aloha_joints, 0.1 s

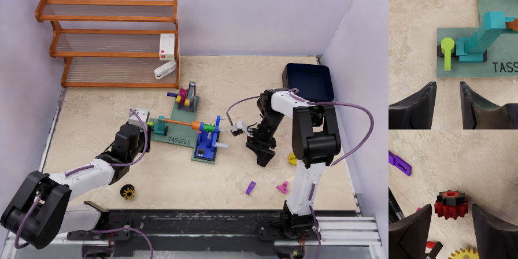R joints 7 116 75 -73 -20 -73, 243 -245 27, -44 29 -85, 85 -16 -50, 51. L joints -28 73 22 20 -13 -8, 312 180 73, 84 -18 -51, -21 -98 1, 31. Camera -154 12 966, 48 -1 -88, 0 -100 1
[-0.482, 1.270, 0.392, 0.343, -0.234, -0.136, 0.35, 0.131, 2.021, 1.307, -1.282, -0.353, -1.274, 0.57]

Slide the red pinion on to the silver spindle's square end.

[-0.482, 1.270, 0.392, 0.343, -0.234, -0.136, 0.36, 0.135, 2.007, 1.302, -1.269, -0.368, -1.274, 0.56]
